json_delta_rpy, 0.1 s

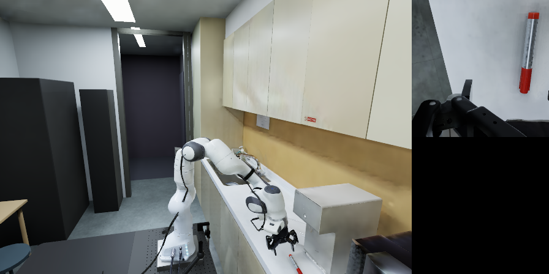R 454 -335 100, 23 -4 -97, 96 -17 23, 84. Camera -98 -1107 863, 20 96 -21, 98 -21 0

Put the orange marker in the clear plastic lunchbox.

{"arm": {"position": {"x": 5.0, "y": 0.1, "z": -6.7}, "grip": 0.76}}
